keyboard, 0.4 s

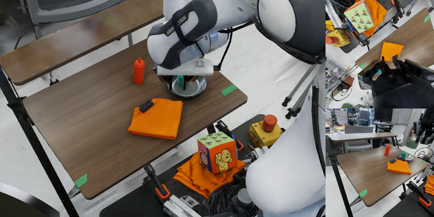R 39 881 794, -1 100 3, -100 -1 -3, 33. Camera 1089, 0 78 63, 100 0 0

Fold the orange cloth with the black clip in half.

> d6 f43 w12 k1 e6
